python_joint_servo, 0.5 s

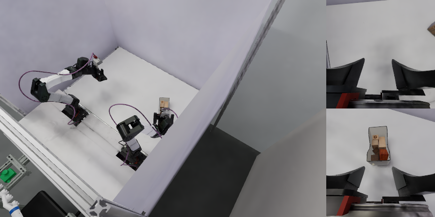R joints -23 86 24 27 -50 -25, 332 -313 72, 78 51 -37, 53 -85 -5, 90. L joints -1 58 41 -17 13 4, 312 266 181, 80 -24 -55, -24 -97 7, 91. Camera -210 -711 1301, 42 31 -85, 59 -81 0
right.servo_j([-0.398, 1.493, 0.412, 0.466, -0.876, -0.443])
right.gripper.move(0.090)
left.servo_j([-0.021, 1.012, 0.723, -0.302, 0.231, 0.065])
left.gripper.move(0.091)

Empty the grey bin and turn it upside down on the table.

right.servo_j([-0.405, 1.503, 0.413, 0.594, -0.958, -0.400])
